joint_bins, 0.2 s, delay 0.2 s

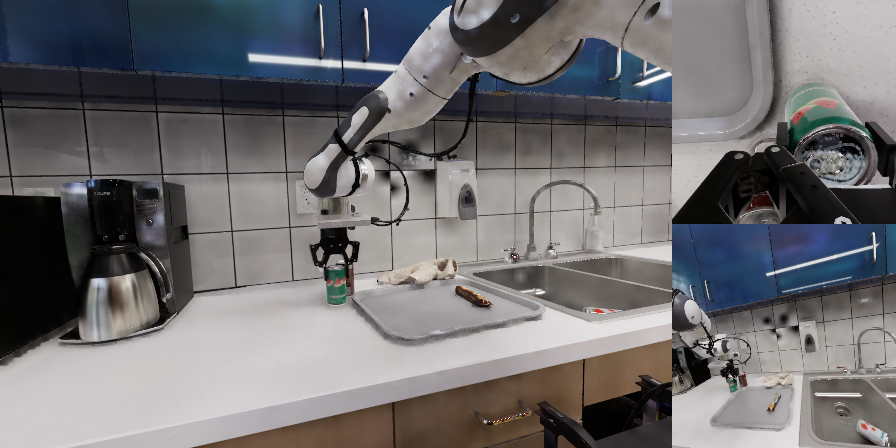R joints 16 41 7 -85 -6 126 22, 670 261 80, 0 0 -100, 0 100 0, 58. Camera -58 426 282, 97 -23 -7, -23 -97 -4

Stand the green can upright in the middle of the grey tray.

128 124 128 130 128 122 128 52
